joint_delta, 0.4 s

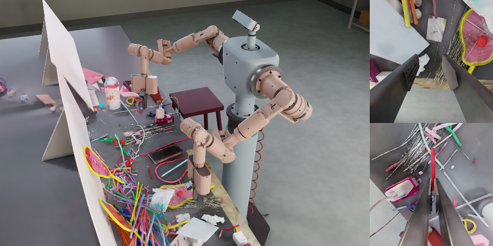R joints -41 53 62 -98 62 114 -24, 454 -350 116, 9 16 -98, 86 -51 0, 3. L joints -129 -106 85 -103 27 138 13, 433 435 109, 2 4 -100, 2 -100 -4, 40. Camera 870 1475 1268, -28 -78 -56, -94 34 0

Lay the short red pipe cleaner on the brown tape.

R532506491508515515486497 L500500500500500500500499
